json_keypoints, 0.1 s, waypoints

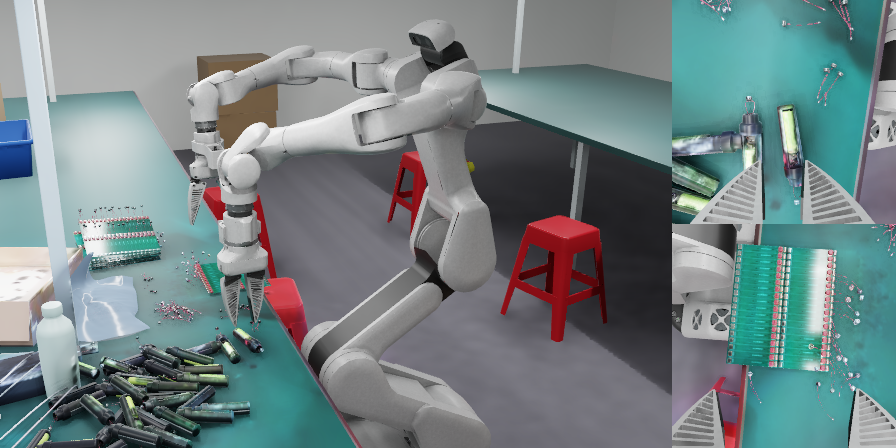R 321 -329 130, -1 14 -99, 100 8 0, 119. L 367 181 79, 0 0 -100, -99 -11 0, 36. Base. Camera 692 1630 830, -33 -88 -34, -94 35 0
{"right": {"points": [322.6, -346.4, 248.4, 252.1, -335.2, 129.5, 390.8, -323.5, 129.9]}, "left": {"points": [366.8, 181.0, 199.0, 339.5, 177.7, 78.9, 395.2, 183.9, 79.1]}, "base": [0.0, 0.0, 0.000]}

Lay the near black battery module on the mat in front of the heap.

{"right": {"points": [322.6, -346.3, 248.5, 252.1, -335.4, 129.5, 390.7, -323.8, 129.8]}, "left": {"points": [364.9, 174.6, 196.2, 337.7, 169.5, 76.0, 393.6, 178.9, 76.3]}, "base": [-0.5, 0.0, 0.000]}
